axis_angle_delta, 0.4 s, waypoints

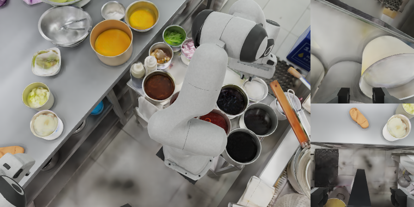R -326 -233 357, 0 1 -100, -4 100 1, 78. L 49 693 47, 19 -50 -85, 93 37 -1, 26. Camera 31 27 1306, -18 23 -96, 78 62 0

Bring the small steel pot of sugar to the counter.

left position: 1.2 -2.8 -4.5; rotation: 0.83 0.27 0.48 2.7; gripper: 2.6
